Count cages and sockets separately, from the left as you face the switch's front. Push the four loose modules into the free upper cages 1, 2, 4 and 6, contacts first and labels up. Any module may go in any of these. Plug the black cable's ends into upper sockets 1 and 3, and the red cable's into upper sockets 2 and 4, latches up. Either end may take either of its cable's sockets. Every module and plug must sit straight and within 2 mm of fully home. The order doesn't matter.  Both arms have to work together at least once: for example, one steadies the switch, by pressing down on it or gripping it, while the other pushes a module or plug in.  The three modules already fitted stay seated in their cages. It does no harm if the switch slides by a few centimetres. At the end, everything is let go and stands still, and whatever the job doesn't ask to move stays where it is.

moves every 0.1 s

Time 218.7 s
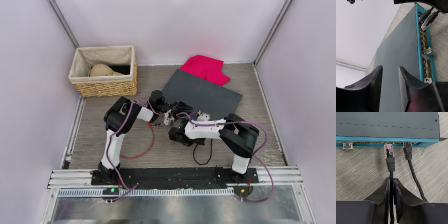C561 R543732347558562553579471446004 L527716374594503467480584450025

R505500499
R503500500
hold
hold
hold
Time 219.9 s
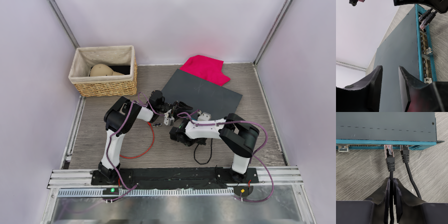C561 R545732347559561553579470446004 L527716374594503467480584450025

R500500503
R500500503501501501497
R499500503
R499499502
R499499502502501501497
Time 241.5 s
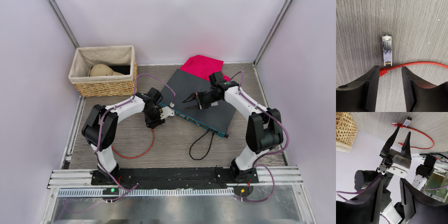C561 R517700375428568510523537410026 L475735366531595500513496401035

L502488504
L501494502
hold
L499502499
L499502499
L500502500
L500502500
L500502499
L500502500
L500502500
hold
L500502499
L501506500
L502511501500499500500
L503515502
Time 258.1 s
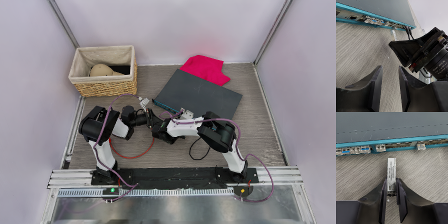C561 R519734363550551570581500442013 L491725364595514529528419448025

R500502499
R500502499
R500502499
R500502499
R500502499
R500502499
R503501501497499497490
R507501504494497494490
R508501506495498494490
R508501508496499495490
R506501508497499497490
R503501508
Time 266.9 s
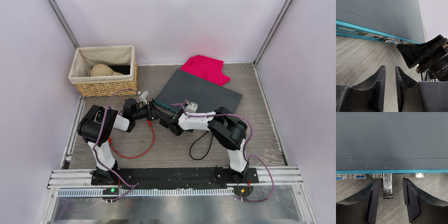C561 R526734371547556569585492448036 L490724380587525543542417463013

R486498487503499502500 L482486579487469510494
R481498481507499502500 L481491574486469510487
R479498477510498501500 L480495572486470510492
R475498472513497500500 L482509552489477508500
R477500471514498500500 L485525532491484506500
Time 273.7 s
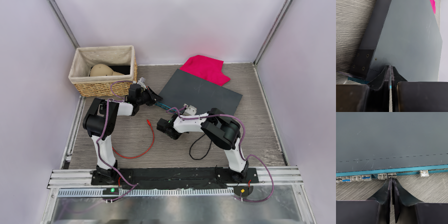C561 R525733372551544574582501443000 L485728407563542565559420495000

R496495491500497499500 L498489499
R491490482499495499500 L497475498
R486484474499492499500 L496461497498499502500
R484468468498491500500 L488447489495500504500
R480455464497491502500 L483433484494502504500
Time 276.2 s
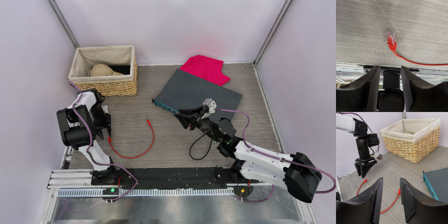C561 R505674351421479557552526582027 L413730345506596472597501525033

R475468451518463506500 L501515521511498501500
R481470456516471506500 L503507521511497500500
R485474462514477505500 L504502520511497499500
R488478468512481504500 L506500518510497499500
R489481472511484503500 L506500516509496498500
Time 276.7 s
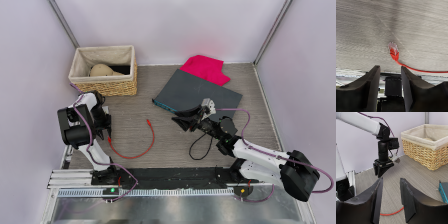C561 R502671346413472542537522591027 L412733347504597475597502524033

R489483474510485503500 L507499516508496498500
R490485476509487502500 L507498514508496498500
R493490480507489501500 L506498511506497498500
R494495483505491500500 L506497509505497499500
R496498487504493499500 L504496506504498499500
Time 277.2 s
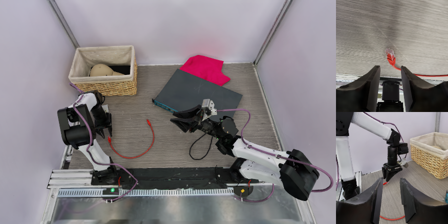C561 R501666342411467532528516595027 L412734350505598480596500526033

R497501492502495499500 L502496504
R499502496 L501496502
R499502499 L500498501
R500502502
R500502503
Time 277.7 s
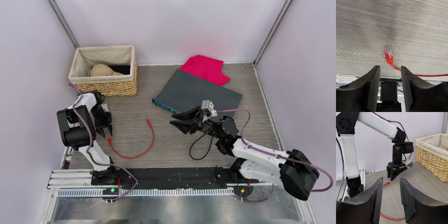C561 R500666340410467527524514596027 L413733350506598482596499528033

R500502503
R500502503
R501502502
R501501502
hold
L498508499499494500500
L495517498499487500500
L495520498499487500500
L497523497499490500500
L500522496498494499500
L502520496498497499500
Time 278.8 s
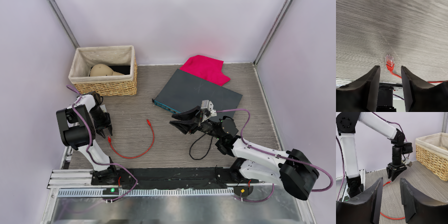C561 R500667340410467527524515596027 L412737351507599484593500536033

L501518495497498499500
L501517495497498499500
L501517494497498499500
L502516493497498499500
L502514492497498499500
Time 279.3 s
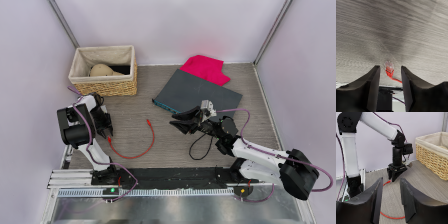C561 R500667340409468527524515596027 L412739352506599485593500536033

L502513493497498499500
L502511493496498499500
L502511493496498499500
L502510492496499499500
L501510493497499499500
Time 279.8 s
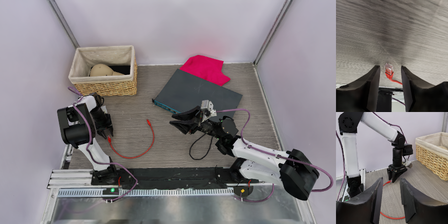C561 R500667340409468527524515596027 L412740351507598484593500537033

L501508493497499499500
L501506495
L501506495
L501506495
L501506495
L501506495
L501506495
L501506495
L501505496
L501506495
L501506495
L501505495498500499491
L501504496498500500491
L500504495498500500486
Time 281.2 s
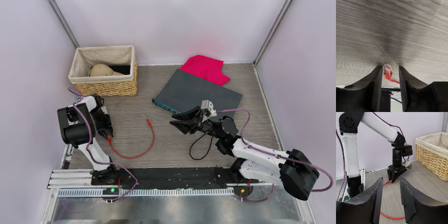C561 R500667340409467527524515596027 L413741351508598484592498538024

L499502496498500500491
L498503496498500501490
L498503497499501501495
L498503498499501501493
L498503498499501501495
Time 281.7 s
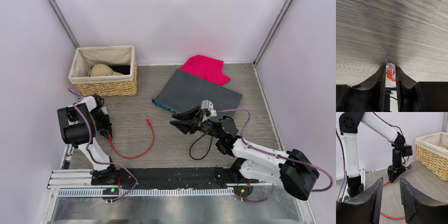C561 R500667340409467527524515596027 L413741350509598483592498539014

L498503498499501501486
L497503498499501501486
L497503498499501501487
L497503498
L497503498
L497503498
L497503498
L497503498
L497503499
L497503498
L497503498
L497503498
L497503498
L497503498
L497503498
L497495498
R499500500 L497488498
L499473498500501501490
R499500500500501500500 L500459500502502500490
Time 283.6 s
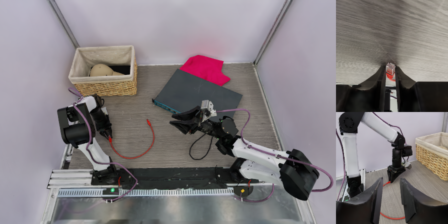C561 R500667340410467527524515596027 L413740349510598481592498539013

L507441501509507497490
R499500501 L513427505518511493490
L523418504527517488490
R498500499500501500500 L531416502531522484490
R497500499 L538417500532526481490
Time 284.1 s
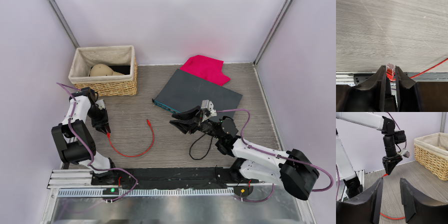C561 R500666340410467529525515596027 L418718350517598503595483526013

R498500500 L541417500534528480490
R499501501500502499500 L543417500535530479490
R499502501 L545417499536530479490
R498502501 L546416498537530479490
L547415497538530478490
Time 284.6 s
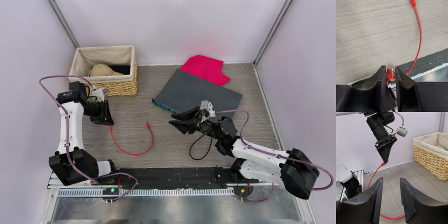C561 R499667340410468530527515595027 L430694350543586529590459487013

L547414496539530478490
L548413495539530478490
R499500499 L548412493540529478490
R498500499500501500500 L548410492541529477490
L548409490542529477490
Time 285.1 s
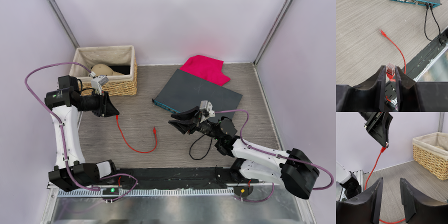C561 R499666340410468531527515595027 L444669352570558541570453446013

L548407488543529477490
L551409486543529475490
R500499501 L553410484544529474490
R499499501 L560428483540525469490
R499499500500501500500 L565446481534523464490
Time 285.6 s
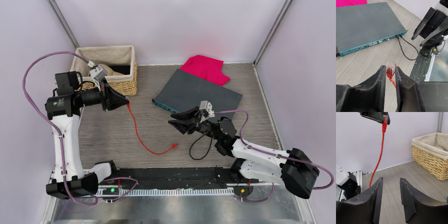C561 R498666340411468532528515595027 L460648351591520536541466415013

R498500500 L565477482522516461490
R498501499 L569498484514512457490
L574517480507509453490
R499500500500501500500 L579529475503505448490
L573526471502502448490
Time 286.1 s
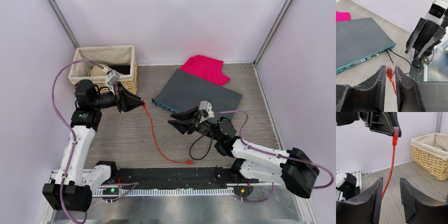C561 R498666340411468533529515594027 L474657354596503527526460412013

R498500500 L566521468502500448490
L551505467504498452490
L535490467506498457490
L521477471507497463490
L507464479509496469490
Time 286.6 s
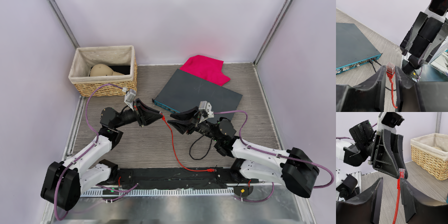C561 R498666340411468533530515594027 L490672347595481527513447416013

L497453489512495477490
L493451497513495483490
L493461498511496488490
L495469498509496491490
L495474499508497493490
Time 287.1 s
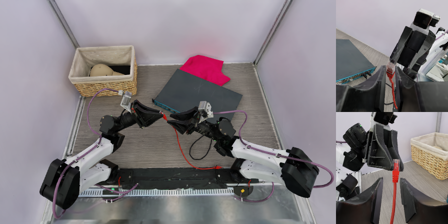C561 R498666340411468533530515594027 L490665346590467528509451414013

L496478499507497495490
L497482498506498496490
L498485498504499497490
L499489499503500498490
L501494500
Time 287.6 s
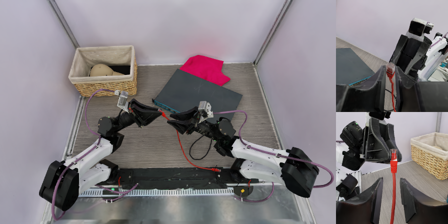C561 R498666340411468533530515594027 L489661346588462528509455411013

L501497500
hold
L501502501
L501503501
L501503501
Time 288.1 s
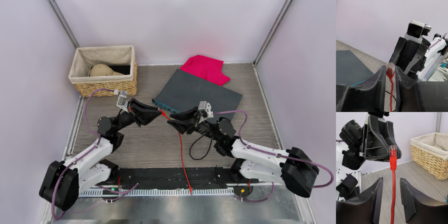C561 R498666340411468533530515594027 L489660346588461528509456411013

L501503501
L501503500
L501502500
L501502500
L501502500
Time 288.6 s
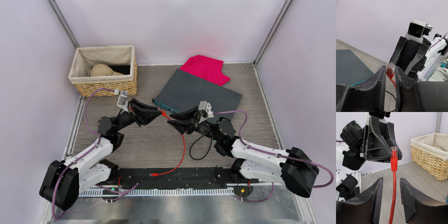C561 R498666340411468533530515594027 L489660346588461528509455411013

hold
hold
hold
hold
R498502503499498503505
R496503507499496507505
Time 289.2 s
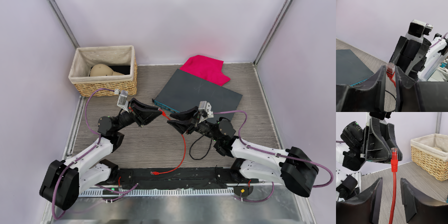C561 R497666341412467533529515594029 L489660346588461528509455411013

R492505507499497506500
R491505504499497505500
R492501499500497505500
R492499499500498504500
R493500498499498503488
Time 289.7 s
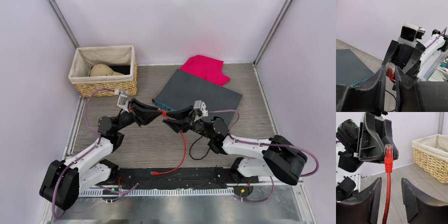C561 R493670343412465531527516595030 L489660346588462528508455411013

R495498498499499502488
R500494499500500503484
R501495500499500503492
R502497500499500502490
R502498501498500501495
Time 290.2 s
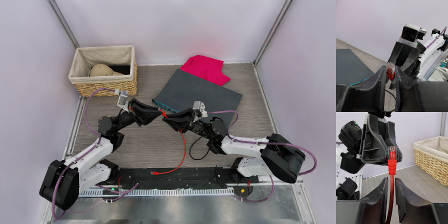C561 R492669343412462530526516595008 L489660346588462528508455411013

R501499501498500500490
R501500500498500500494
hold
hold
hold
hold
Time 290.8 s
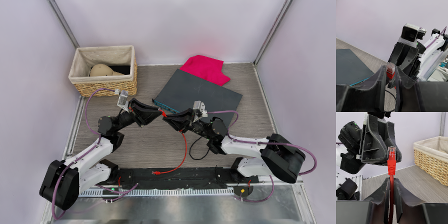C561 R492669343412462530526516595004 L489660346588462528508455411013

L500500500500500500514
L500500500500500500513
L499500500500499500512
hold
hold
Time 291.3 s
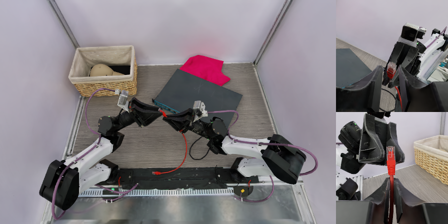C561 R492669343412463531526517595004 L489661346588462528508454411025

hold
L495498500
L490498499
L482496499
L476497498
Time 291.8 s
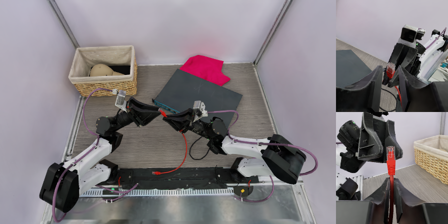C561 R492669343412463531526517595004 L487659346588461529510456411025

R507492504499507498497 L482500497
R514485507498514495497 L491503494499503501500
R525473513497526491497 L498506493499504501500
R531466519497535487497 L499506495499503501500
R535473527494542481497 L499506496
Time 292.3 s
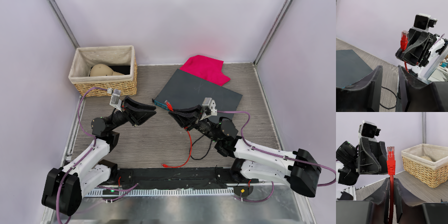C561 R500652343421461548544519588004 L483658346588462528509456411025

R537488534490547475497 L499505497
R538505538486549471497 L499505499
R541512537484550469497 L499506500
R545521532482549469497 L499505501
R548526527481548471497 L500504501
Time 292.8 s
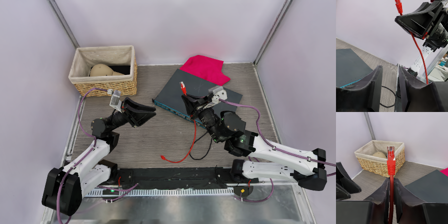C561 R513641352452484586585517550004 L483659345588462527508456411025

R549547519477544473497 L500502502
R550565511474540476497
R544581503472533481497
R539589496472527485497
R536591489473522490497
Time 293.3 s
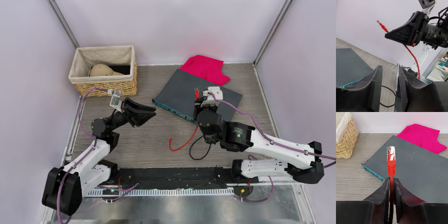C561 R526661355490519598599507509004 L483659345588462527508455411025

R536590485474521493497
R537585480477521496497 L492502502500500501500
R537583476479521497497 L484504503501501502500
R538584470480520498497 L500518509504503506500
R540584466481519498497 L521532512507506509500
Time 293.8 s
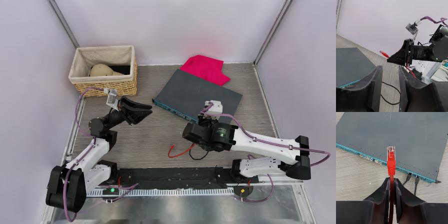C561 R536689348512544589599506484004 L480662349589464529511456411025

R538579462483519499497 L541542511510509512500
R538575460484519500497 L547546514513508513500
R537575464486520500497 L547541514518507512500
R538575468486521500497 L546531513524507510500
R532564486489520499497 L547529514526507509500
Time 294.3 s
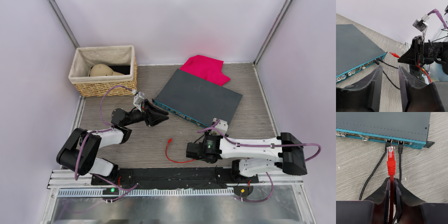C561 R547716336527560576593505463004 L497686354597481516507458409025

R524552501492518499497 L547531512525508508500
R515534509496513499497 L547533509525509507500
R511523509497508498497 L546536507524510507500
R508514503497503496497 L546537505524511506500
R510510499497500494497 L546538503524511505500
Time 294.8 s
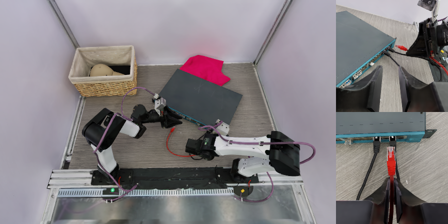C561 R548726339534564570586510449004 L514706357600492502500475403025

R513509497496499491497 L546540500524512505500
R514508495496499491497 L545543497523513505500
R516508495496499490497 L538535497520512504500
R516508495496499490497 L531527498517510503500
R515507495496499491497 L520513498512507501500
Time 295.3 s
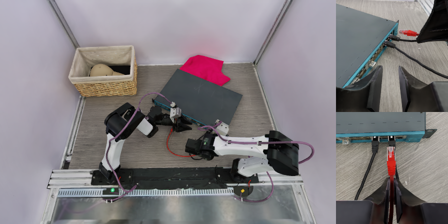C561 R549727339535563569586507449004 L527723357599501489489492401025

R512504496497499493497 L513502499509505500500
R508501497498500495497 L509496498506504499500
R505500498499500497497 L508494498505504499500
R503500499 L508494498504503499500
L508494498504503499500
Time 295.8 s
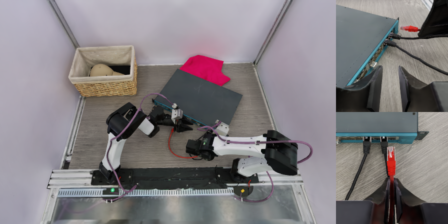C561 R552728338538563568586502450004 L528724357599502487488496401025

L507494498503503499500
L504496498502502499500
L501498499
hold
hold
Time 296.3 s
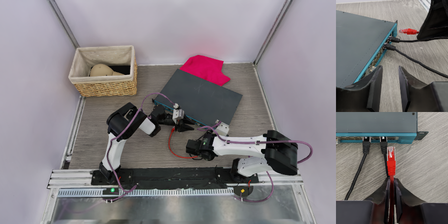C561 R552728338538563568586501450004 L530723357599501485485498401025

R500500501500499504497
R501500501500498506497
R501503503500498506497
R498505506500498506497
R497509509500498504497
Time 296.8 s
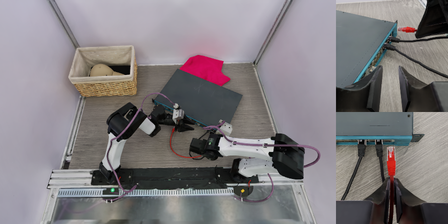C561 R555729338537564567586503450004 L530723357599501485485498401025

R497512511500498503497
R495509510501498504497
R492506510502498504497
R490503508502498505497
R491502508502498504497
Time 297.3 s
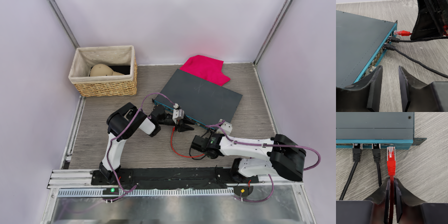C561 R556732340536565567587502450004 L530723357599501485485498401025

R493502507502499504497
R493501507502499504497
R493500506502499504497
R492499505502499504497
R492499504502499504497
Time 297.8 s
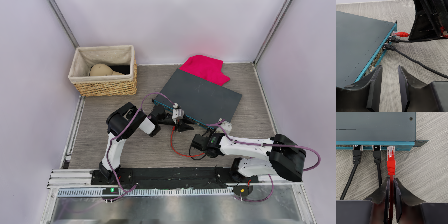C561 R556733341536565567587502451004 L530723357599501485485499401025

R493499504502499504497
R493499504502499503497
R494499503501500503497
R495499503
R496500502
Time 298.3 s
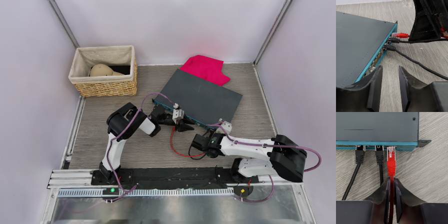C561 R556733342535565567587504451004 L530723357599501485485499401025

R496499502
R497499502
R498499501
R498499501
R498499501
R498499501
R498499501
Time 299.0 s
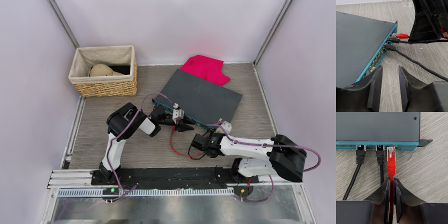C561 R555733342535565567587504451004 L530723357599501485485499401025

R498498501
R498498501
hold
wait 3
R499501502500501502497
R499501503500503503497
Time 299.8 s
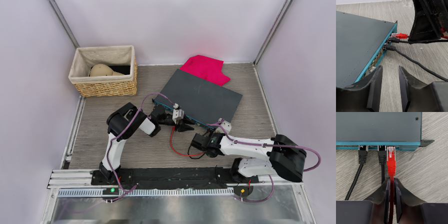C561 R555733342534566567587505451004 L530723357599501485485499401025

R499501504500503503497
R498501504501503503497
R498500504501502503497
R499500504501502503497
R499500505501503503497
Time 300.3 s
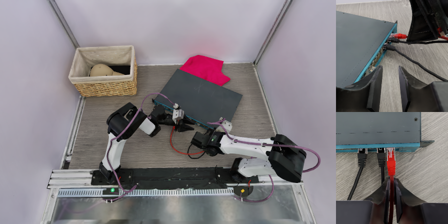C561 R555733343535567566585507448004 L530723357599501485485499401025

R499500504502502503497
R498499504502502503497
R499500503502501502497
R501498502502499499497
R503496500503498496497
R505496498502497494497
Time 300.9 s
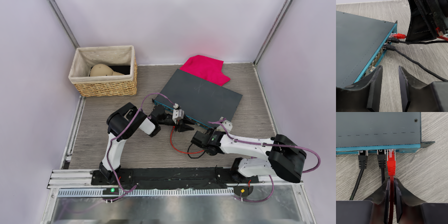C561 R555733344535566566585507447004 L530723357599501485485499401025

R508495498502497493497
R508497498501499495497
R507499499500500497497
R504499501501501499497
R502499503502502501497
R500499504502502502497
R500499505502502503497
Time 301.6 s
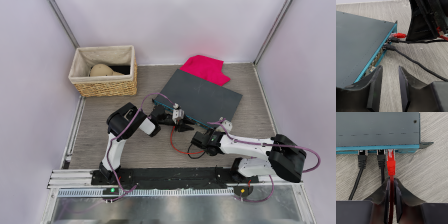C561 R555733343536566566585507448004 L530723357599501485485499401025

R499499505502502503497
R500499504502502502497
R500499503
R500499503
R500499503
R500499503
R500499502
